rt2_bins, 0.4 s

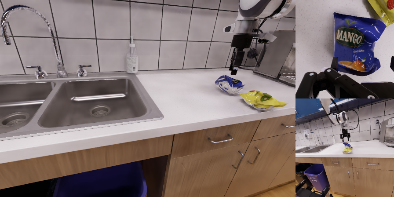R 700 -111 293, -3 0 -100, -80 60 2, 87. Camera 150 440 469, 86 -23 -45, -23 -97 5

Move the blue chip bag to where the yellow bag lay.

0 130 127 108 129 128 128 0
